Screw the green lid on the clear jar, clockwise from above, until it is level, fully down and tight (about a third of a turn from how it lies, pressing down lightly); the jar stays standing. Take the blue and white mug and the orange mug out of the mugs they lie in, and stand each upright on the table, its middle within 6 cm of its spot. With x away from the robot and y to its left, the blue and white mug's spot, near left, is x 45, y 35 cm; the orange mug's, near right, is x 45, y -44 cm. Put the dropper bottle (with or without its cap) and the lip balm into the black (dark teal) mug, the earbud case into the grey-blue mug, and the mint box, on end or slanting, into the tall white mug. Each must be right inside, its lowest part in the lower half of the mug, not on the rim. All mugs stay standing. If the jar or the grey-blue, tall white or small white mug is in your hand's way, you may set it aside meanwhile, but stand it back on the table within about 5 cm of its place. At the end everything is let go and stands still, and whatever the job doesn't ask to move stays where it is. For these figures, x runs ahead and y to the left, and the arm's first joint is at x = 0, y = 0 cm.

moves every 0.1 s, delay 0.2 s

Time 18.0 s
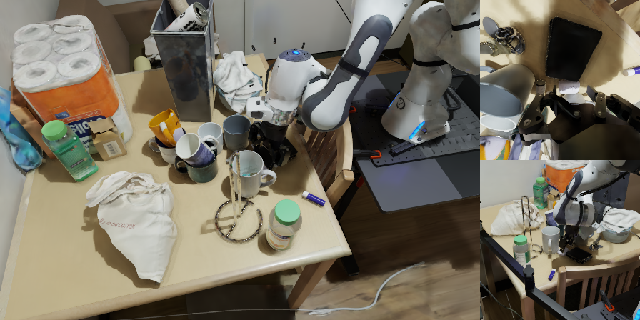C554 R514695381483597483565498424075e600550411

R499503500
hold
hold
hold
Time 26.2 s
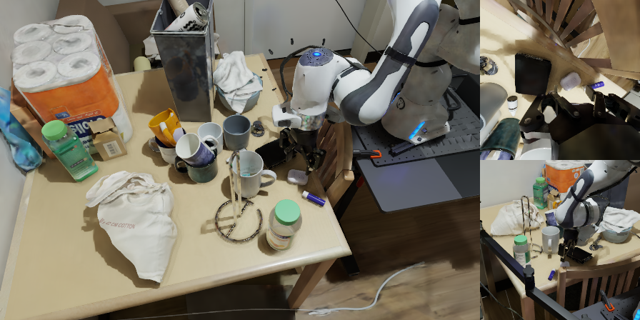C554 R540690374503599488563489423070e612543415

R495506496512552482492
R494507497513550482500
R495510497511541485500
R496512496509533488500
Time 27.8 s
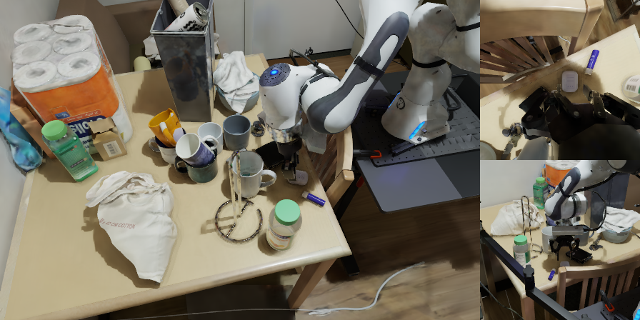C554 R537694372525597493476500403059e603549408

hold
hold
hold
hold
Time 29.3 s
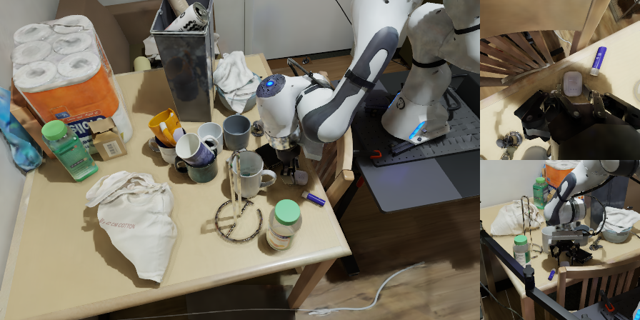C554 R538700372528596495475502403059e598552405

R496502498499498502500
R497503499499498502460
R499503500499499501460
R500502500499499501460
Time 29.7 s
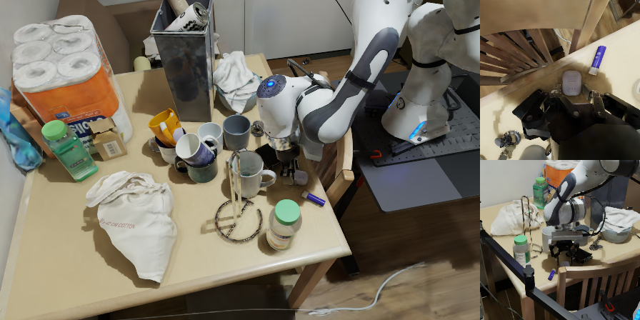C554 R537700372527596494476501403057e598553405

R501501501499500500460
R501501501500500500460
R501501501500500500460
R501501501500500500460
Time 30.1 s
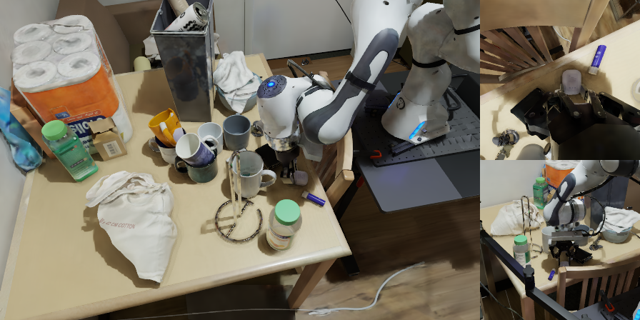C554 R537701372526596494477500403044e598553405

R501501501
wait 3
R501493502500501501490
R500486502
R495473506503504505490
R491461511505507508490
R481448523511513516490
R474439532516519523490
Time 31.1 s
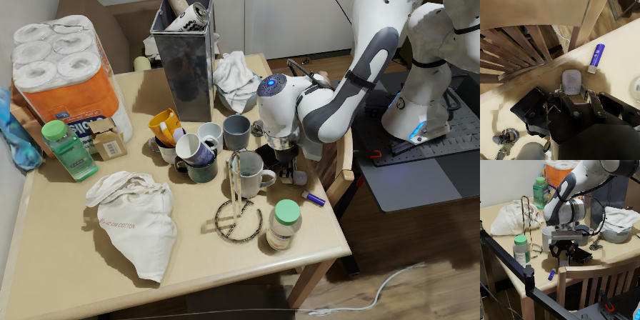C554 R535699372524597494476500403044e599552405

R468436540519523529490
R465437544519526533490
R459445548518526533490
R454454551516525531490
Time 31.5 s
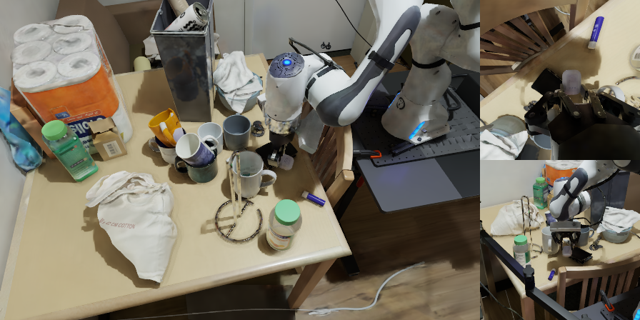C554 R523686381501600508460508409044e607546410

R449465552515523528490
R444473553514522526490
R446480548512518522490
R449486543511515519490
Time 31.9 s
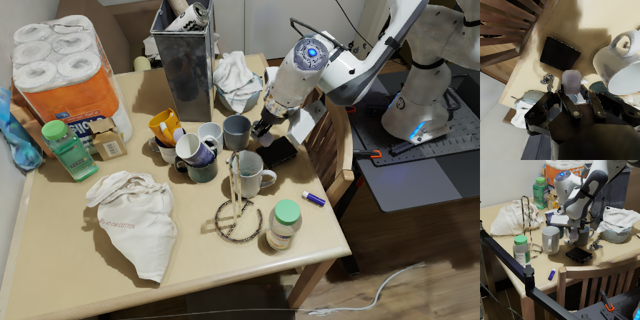C554 R509674396476593528438507422044e612544415

R459492532509511514490
R467494524507507511490
R476494514505504508490
R483493508504503506490
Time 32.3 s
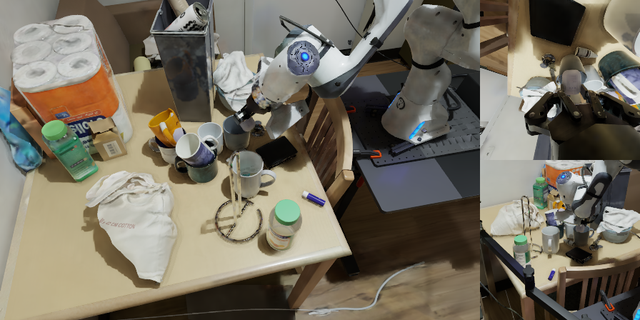C554 R498671408467586539427503432044e609545414

R488491505503502505490
R490490504503501504490
R491490504503501504490
R492490505503501504490
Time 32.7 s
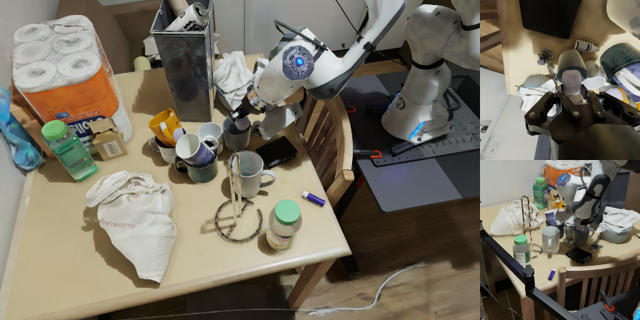C554 R495672409466584541425502434044e607546412

R494492504503501503490
R497495503
R499497502
R500499502
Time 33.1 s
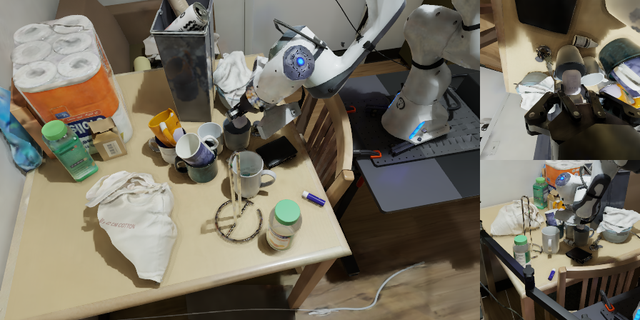C554 R493670410463583542425500434044e607546412

hold
hold
hold
hold
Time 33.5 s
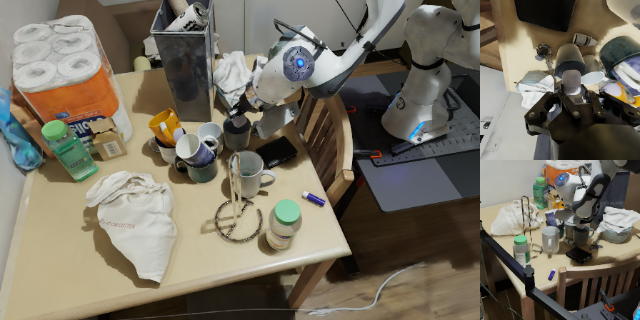C554 R492670410463582544425501434044e607546411

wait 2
R500508500
R500517500
R500525500
R499531499
R498531498
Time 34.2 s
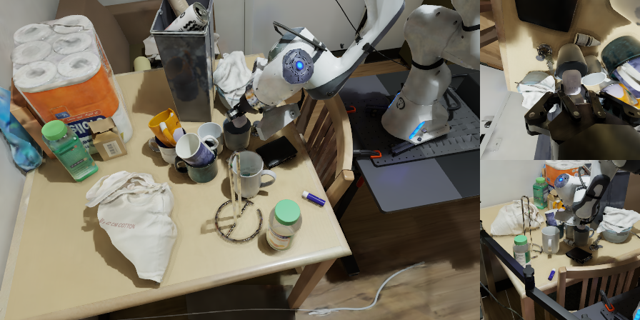C554 R493672411464582545424502435044e606547410

R497528498
R496519499
R495510499
R496504498
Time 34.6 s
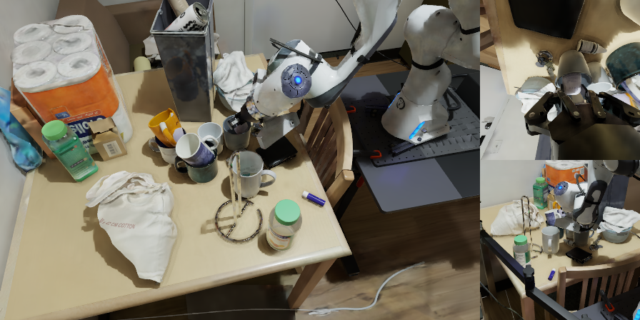C554 R494680411464581546424503435044e602550407

R496501498497499501490
R497501498497499501514
R498501498497499501500
R499502499
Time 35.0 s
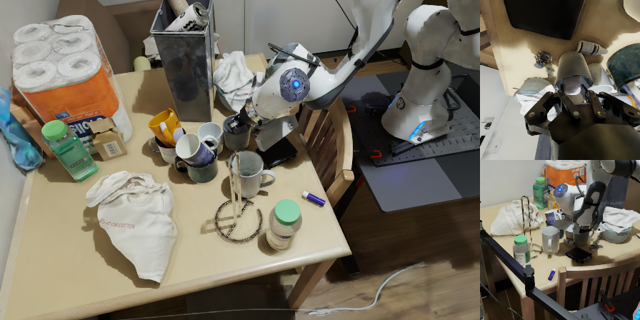C554 R493681411464581546424503435044e601551405

R500502500498500500496
R502502500499500500490
R502502500499500499491
R503502500
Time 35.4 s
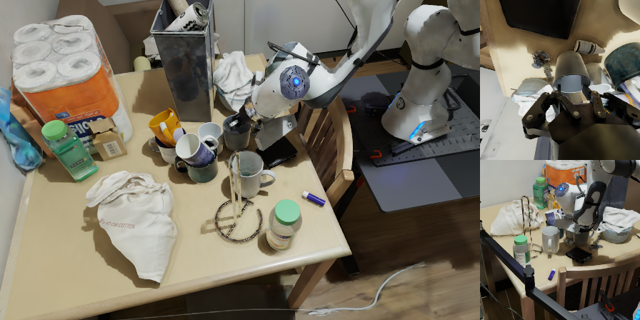C554 R492681411463582544425501434052e601551405

R503502500
R503502499
R502501499
R502500499
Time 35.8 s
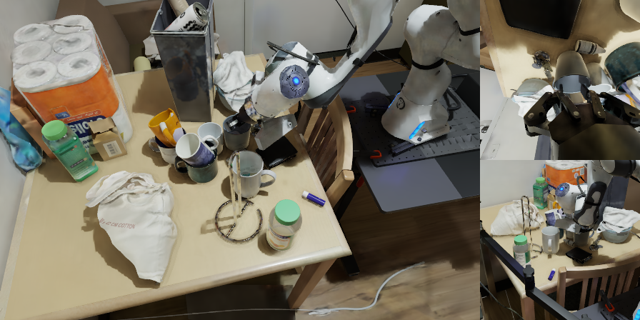C554 R492681411463582544424501434048e600551406

R501500499
hold
hold
hold
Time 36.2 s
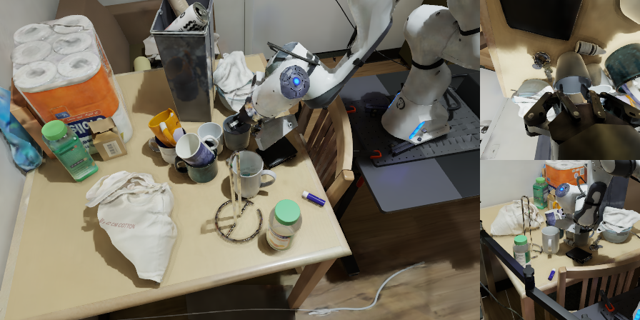C554 R492682411463582544425501434048e600551406

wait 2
R501495499500500500490
R501490499500500500490
R501477499499503500493
R503464499497505500500
R509458498489518498493
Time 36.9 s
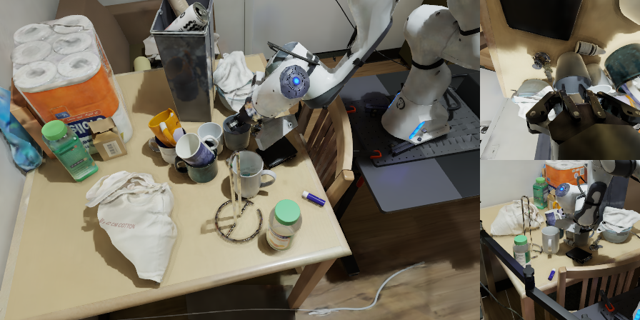C554 R492681411463582543424501435038e601551406

R514456497481529497493
R520463495473540496500
R522471495469546496500
R524487495468549495500
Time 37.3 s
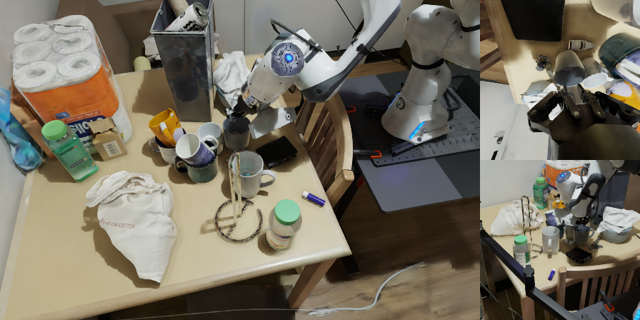C554 R494672410472589537413494451031e605547411

R524501495468549495500
R520515495475542496500
R518526495481534496500
R513528495489522497500
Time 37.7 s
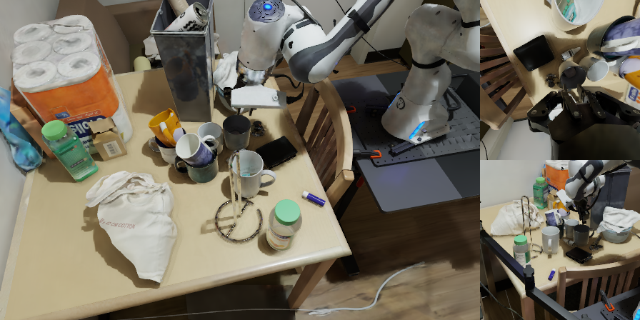C554 R499668409489598513401489499031e609544417

R507528496494514499500
R502521497498509500500
R499514498500506500500
R498507498500504500500
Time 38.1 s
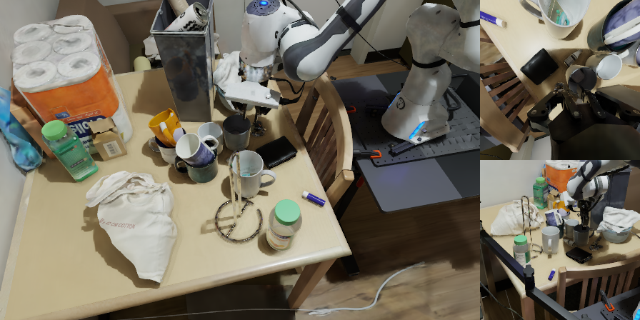C554 R503674408493600502403493521031e608545417

R498504499500504500500
R498502499500504500500
R498502500501503500500
R498502499
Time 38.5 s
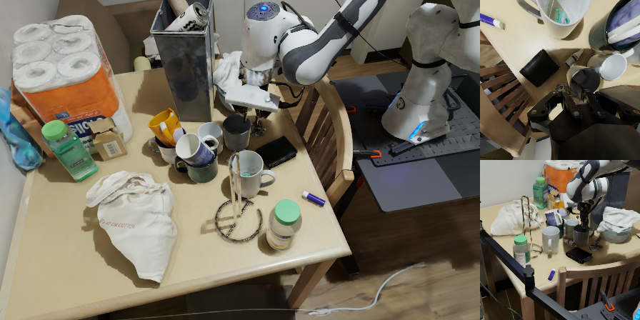C554 R503676408494600501403494523031e606545417

R498502499
R497502500
R497501500
R498500501
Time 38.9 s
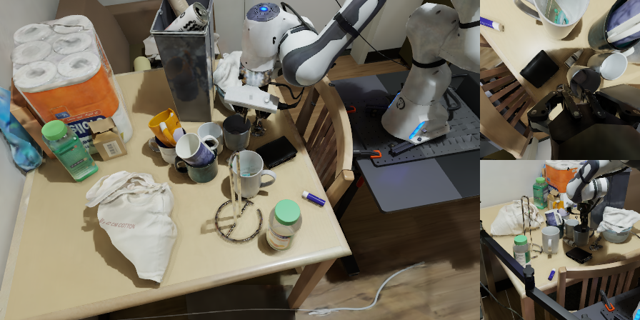C554 R503677408494600501403494525031e606546416

hold
hold
hold
hold
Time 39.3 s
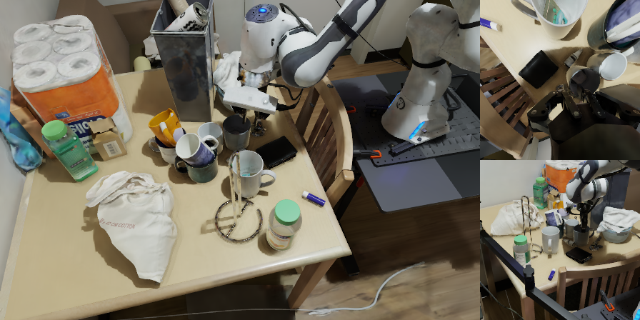C554 R503677408494600502404493526031e605546416

hold
R500505500
R500511500
R499519500
R498526499
R498526498
R498524497
R498516498
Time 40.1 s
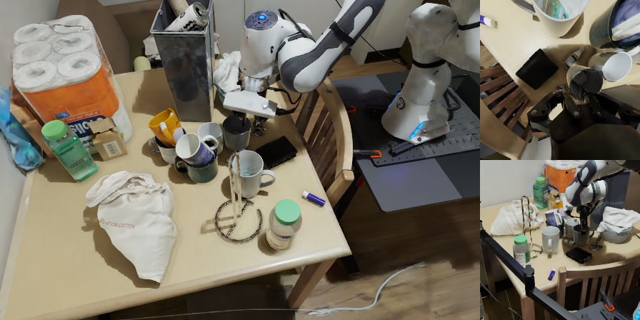C554 R503681408494600504403493525031e603547414

R498508498
R498503499497500501500
R498500498497500501500
R499500498497500500500
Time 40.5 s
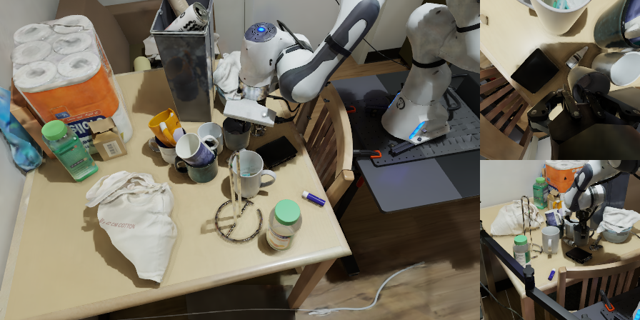C554 R503686408494600505404493526031e600549412

R500500499497500500500
R500500499497499500468
R500500500498499500468
R500500500499499500472
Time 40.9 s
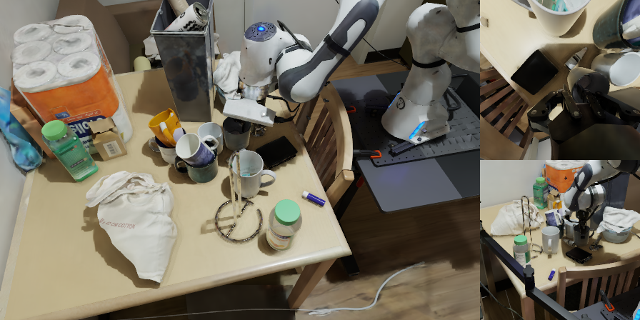C554 R502686407494600503404493526030e600550412

R500499499500500500482
R500499499500500500492
R500499499500500500493
R500499499500500500493
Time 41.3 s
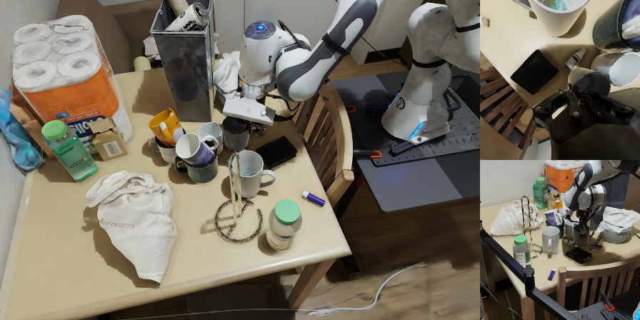C554 R502686408494600502404493526007e600550412

R500499499500500500493
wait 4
R501494500
R501488500
R501486504500496500493
R501483507500492500493
R501484517500482500493
R501487526500474500493
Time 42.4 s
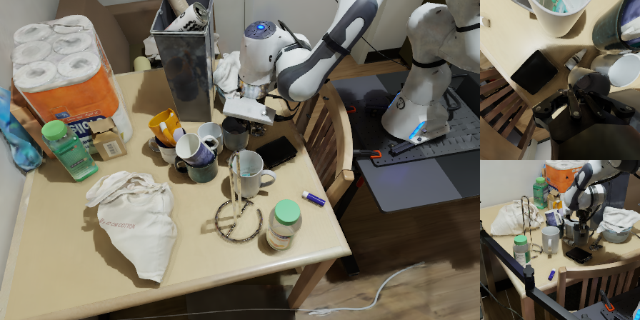C554 R502686407493600502403493524007e600549413

R499489533500469499493
R498491535500466499493
R497492530499469499493
R495493524499471499493
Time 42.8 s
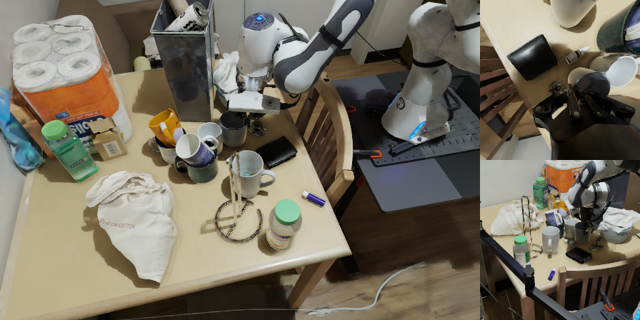C554 R500684414493600501400493499007e600549415

R496497514499480499493
R497501507499487499493
R499506502499494499493
R499509500499497499493
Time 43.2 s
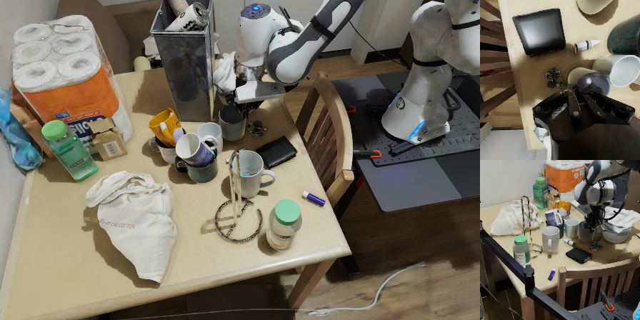C554 R499684421493600499404493473007e599549418

R499508500
R497505502
R496501503
R495500503
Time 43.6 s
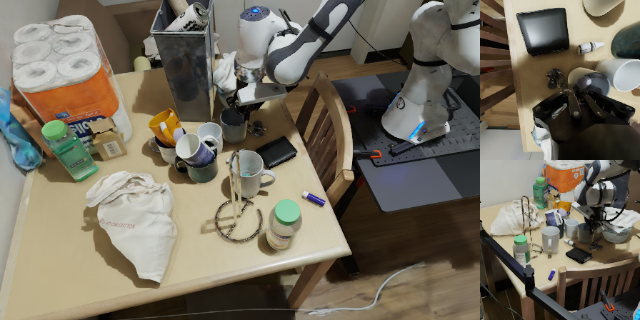C554 R500686420494600498405494469007e598549418

R495500503
R496500503
R496500503500500501525
R497500502500500500525
R498500501500500500524
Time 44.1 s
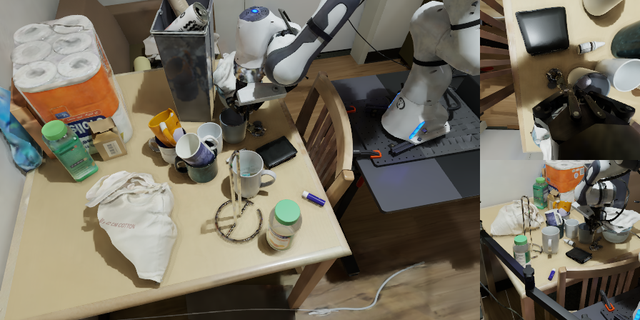C554 R500686421494600498405494469007e598550418

R502503500500500499514
R504504500500500499505
R505504500
R504504500
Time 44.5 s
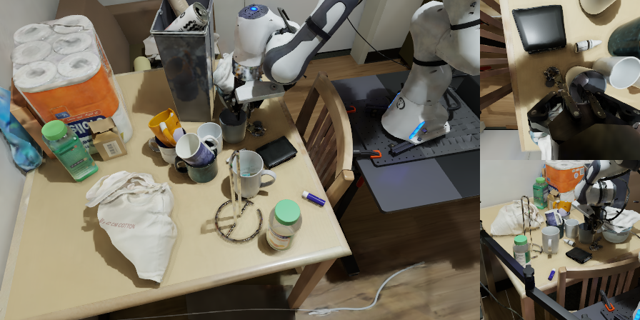C554 R498685421493600498405492469032e597550419

R504502500
R503501500
R502500500
R502499500
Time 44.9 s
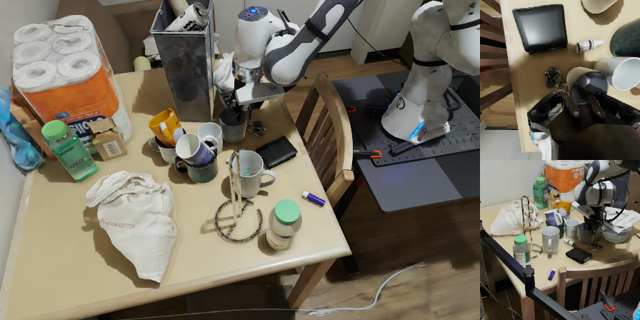C554 R499687421494600498405493469032e597550418

R502499500
hold
hold
hold
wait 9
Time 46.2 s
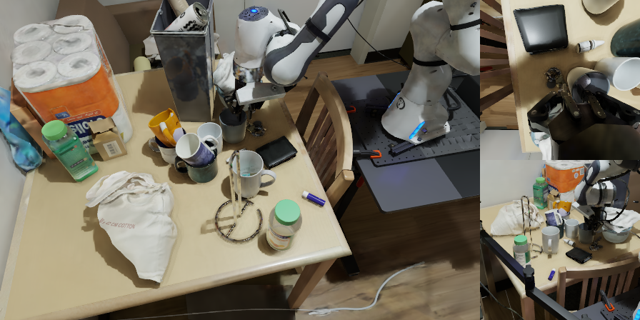C554 R499686421494600498405493469032e597550418

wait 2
R500491500
R500482500
R500469499501499500500
R501460498
R497458488502494498500
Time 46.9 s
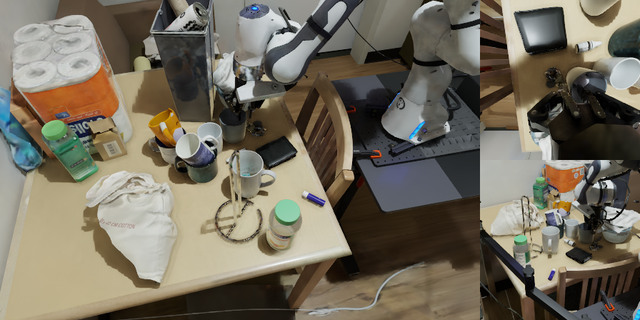C554 R499684421493600497405492469032e599549419

R492460478503490497500
R482460462505483496500
R472460449507476496500
R462463440510467495500
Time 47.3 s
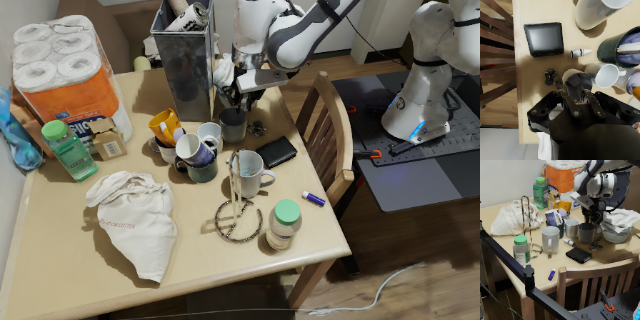C554 R498672416493600495408492463032e604546420

R454468436511461495500
R444478437513454494500
R437488439514450494500
R431500442516446493500
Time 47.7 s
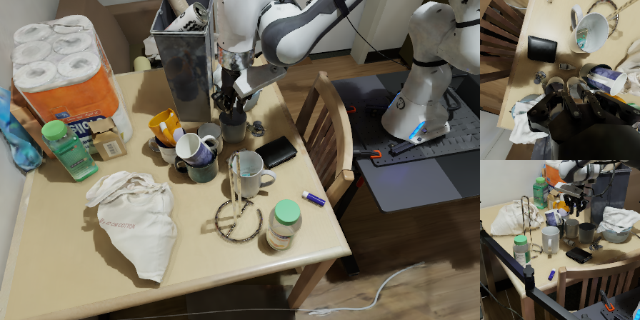C554 R491658397496600498425495434032e603548416

R428509444516444493500
R432516453515449494500
R437520461514455495500
R448526475512465496500
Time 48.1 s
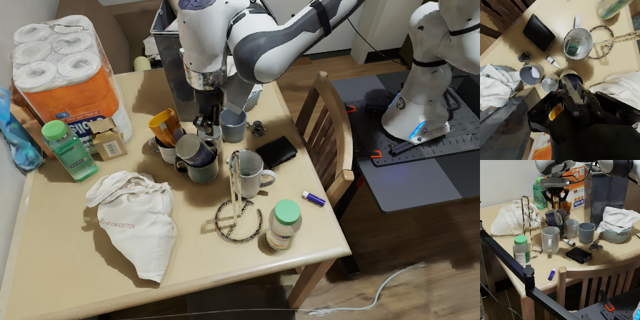C554 R477654377499600507471506404032e590558407

R458530485510473497500
R471530495508484498500
R480528502506491499500
R487520504505496499500
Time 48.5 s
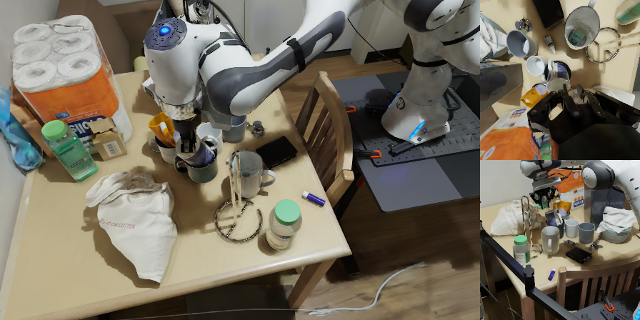C554 R465659368498599514508514401032e579572400

R491512505505498500500
R492507503504499500500
R494506503504499500500
R495506503504499500500
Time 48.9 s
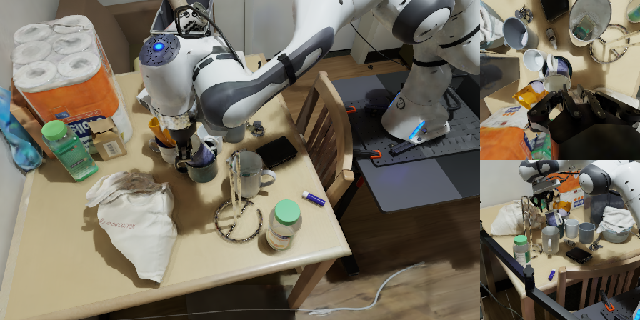C554 R463664368499599515513515402032e575577399

R495508503504500500500
R496507503504500500500
R496506501
R497503500
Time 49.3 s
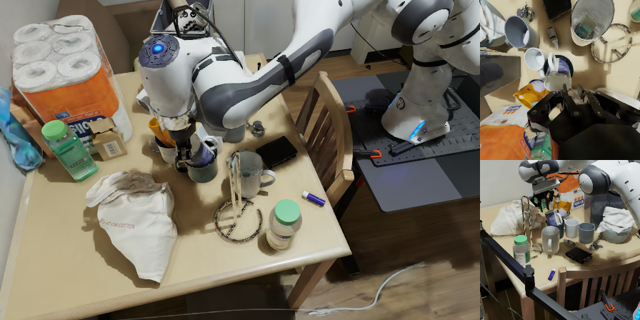C554 R462664369498599517514517403032e575578399

hold
hold
R501498500
R502498500
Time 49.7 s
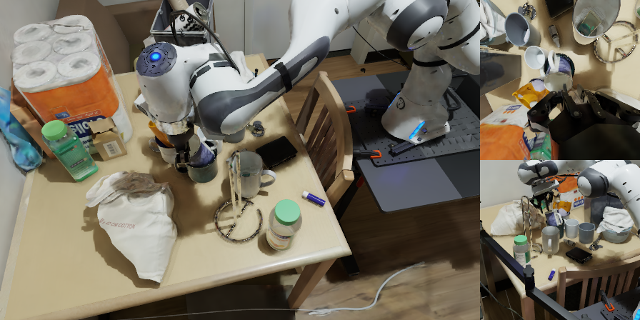C554 R461666369498598519515519403032e574580398

R502499500
R502499500
R502499501
R502499501
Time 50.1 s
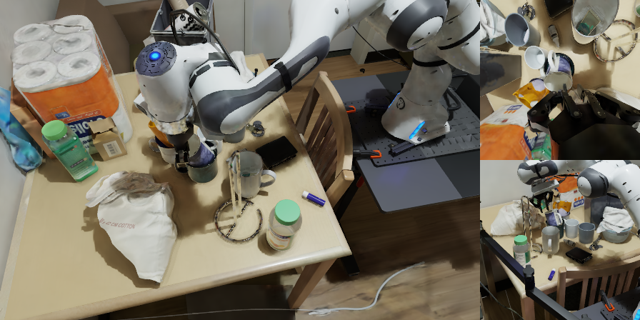C554 R461666369498598519514519403032e574580398

R502499501
R502499501
R503505501
R504510502499500500500
R505517503
R505523503498500501500
R504523502497500502500
R504520501497500502500
R503512500
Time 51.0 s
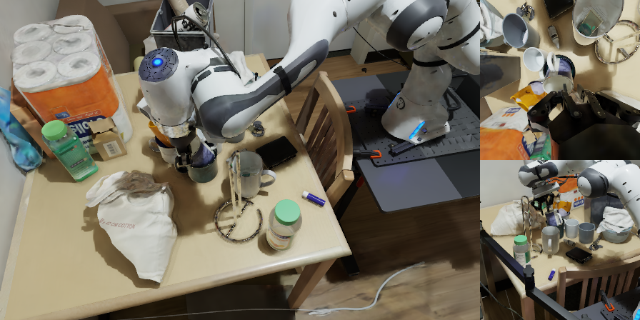C554 R462670370499598519514519403032e573580398

R503505500
R502500499
R502498499
R501498499498500501468
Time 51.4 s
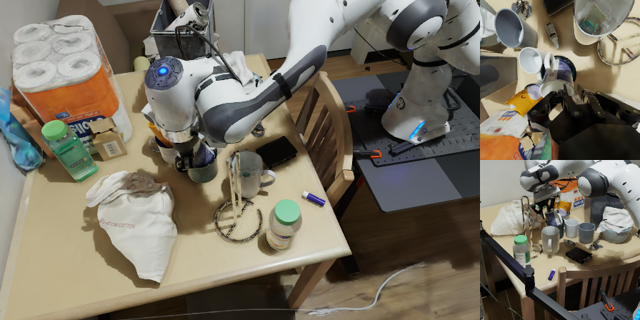C554 R463674370499598519514519403032e574580398

R501499499498500501468
R501500499498500501471
R501501499498500501482
R502501499499500500490
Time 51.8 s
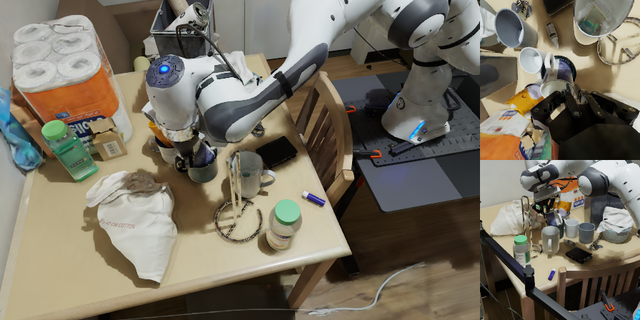C554 R463674370498598518514518403014e574579399

R502501499499500499490
R502502499500500499490
R501502499
R501502499
